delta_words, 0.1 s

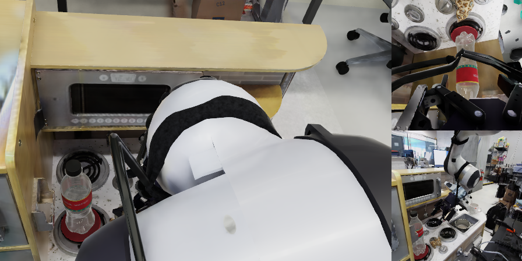R -18 752 433, -72 69 9, -12 0 -99, 84. Camera 949, 14 76 63, 98 -18 0

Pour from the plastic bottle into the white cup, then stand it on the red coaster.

R up 1 tipaway 1 ccw 1 tipleft 1
